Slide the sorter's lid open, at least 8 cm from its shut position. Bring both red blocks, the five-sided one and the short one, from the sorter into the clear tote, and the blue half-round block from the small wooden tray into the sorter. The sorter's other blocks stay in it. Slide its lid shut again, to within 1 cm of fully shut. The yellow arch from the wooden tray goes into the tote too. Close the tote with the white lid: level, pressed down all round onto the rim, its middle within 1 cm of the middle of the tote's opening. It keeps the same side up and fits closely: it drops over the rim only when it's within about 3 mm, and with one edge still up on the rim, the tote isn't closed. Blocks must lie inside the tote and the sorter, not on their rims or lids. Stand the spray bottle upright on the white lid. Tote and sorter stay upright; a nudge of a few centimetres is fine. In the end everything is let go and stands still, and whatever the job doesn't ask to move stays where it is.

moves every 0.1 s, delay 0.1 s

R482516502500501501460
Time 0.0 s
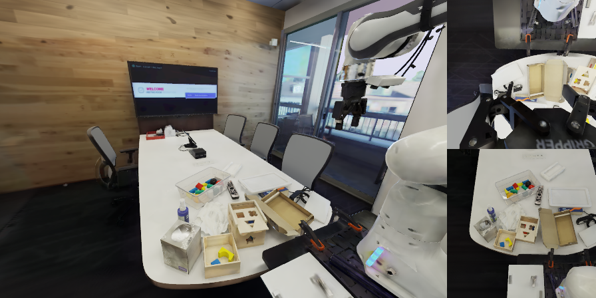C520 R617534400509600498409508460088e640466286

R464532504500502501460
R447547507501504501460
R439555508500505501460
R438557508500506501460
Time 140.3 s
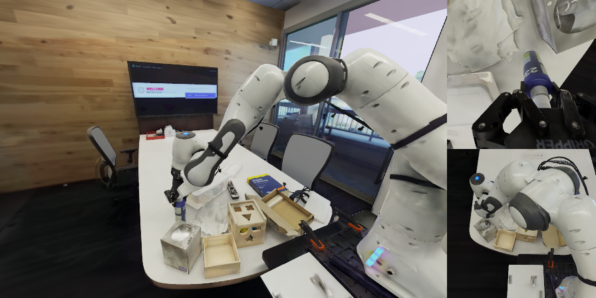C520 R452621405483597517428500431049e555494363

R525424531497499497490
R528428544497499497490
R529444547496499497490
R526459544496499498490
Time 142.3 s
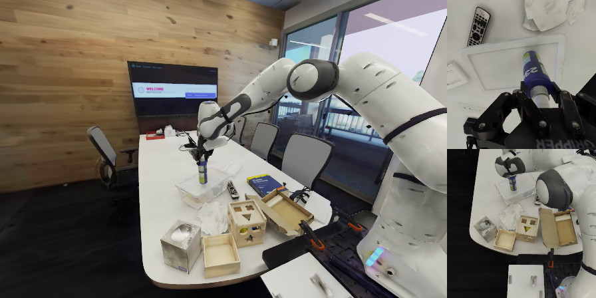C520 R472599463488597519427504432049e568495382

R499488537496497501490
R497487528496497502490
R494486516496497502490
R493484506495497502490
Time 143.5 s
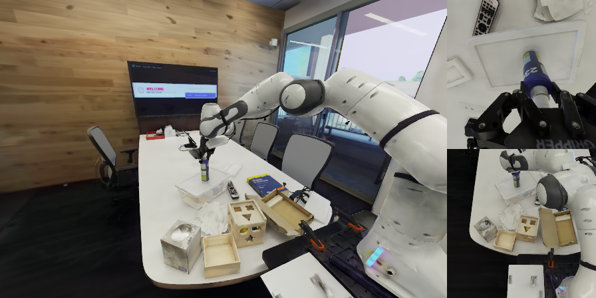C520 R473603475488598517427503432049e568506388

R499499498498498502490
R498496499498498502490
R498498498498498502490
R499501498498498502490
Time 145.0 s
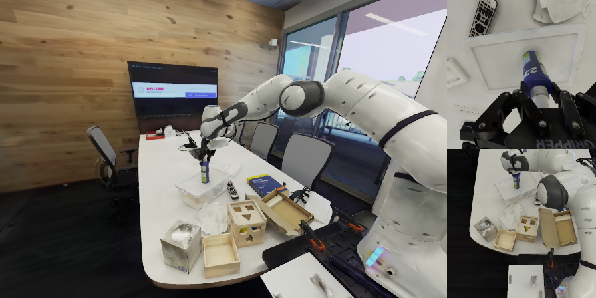C520 R473605475486598515428500430049e568507389

hold
hold
hold
R501500499500500500528
R501500499500500500528
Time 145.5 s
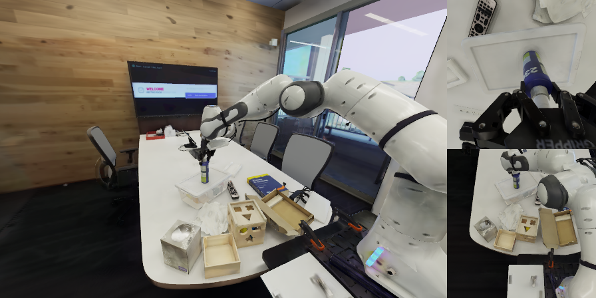C520 R473605475486598514428500430049e568507389

R501500499501500500527
R502500500501500499517
R504500501501500499508
R505500501
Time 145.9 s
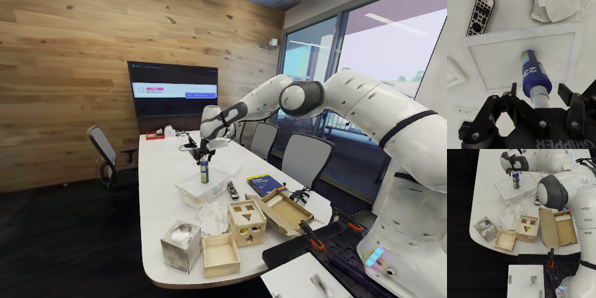C520 R472605474485598515428499430077e568507389

R505500501
R504500501
R503499501
R502499501
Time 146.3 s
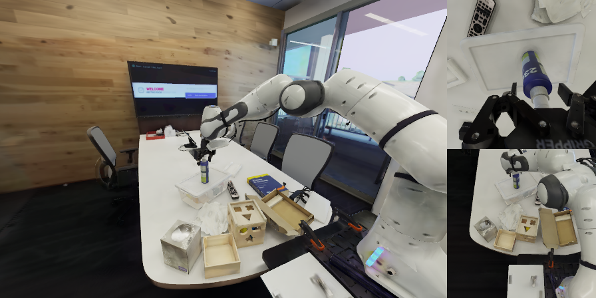C520 R473606474485598515428500430077e568506389

hold
hold
R500489501500500499512
R499478501500500499512
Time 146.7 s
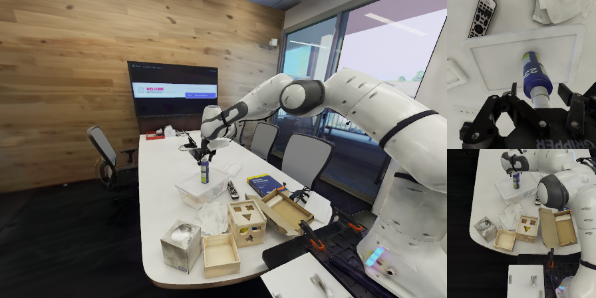C520 R474605474486598515428500430078e568506389

R501460499500500499509
R504444498
R516438488
R527438477
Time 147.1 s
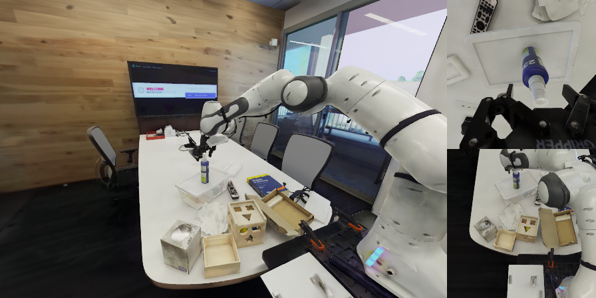C520 R472597475485597516429500430089e569501387

R540452464
R551465454497501498500
R552475453
R549481453
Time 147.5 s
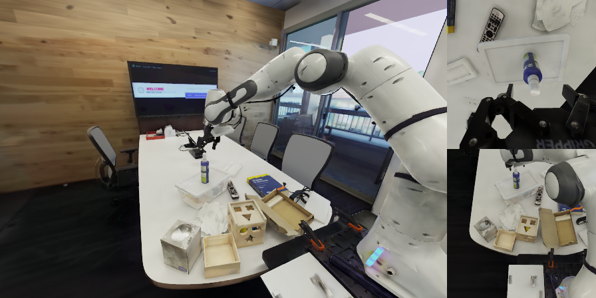C520 R481585468487598516429502429089e575486382

R538484461
R528485469
R515487479499502503500
R506489488499502503500
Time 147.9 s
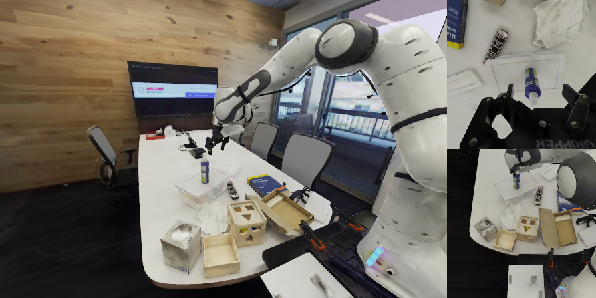C520 R493583457489598516429503430089e582473375

R500490494499501503500
R496491498499501503500
R494491500499501503500
R494491500499501503500
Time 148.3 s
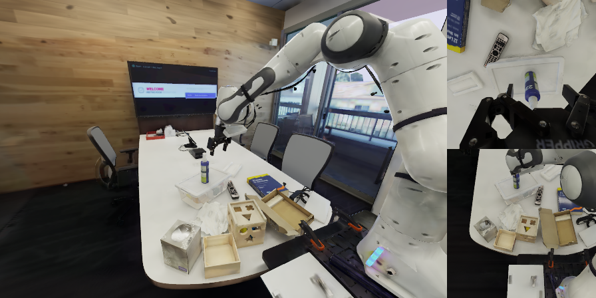C520 R495582455488598516429503430089e584471374

R495491501
R496493501
R497496501
R498499501
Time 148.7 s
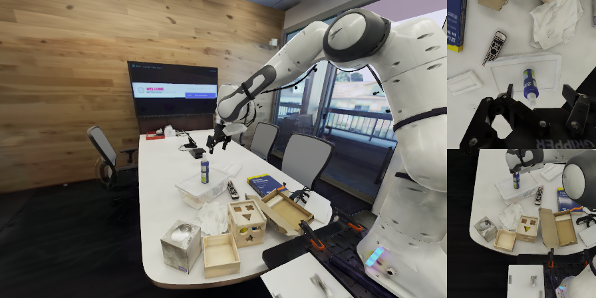C520 R494580455486598515428501430089e585470374

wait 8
R499502501
R499502500
hold
hold
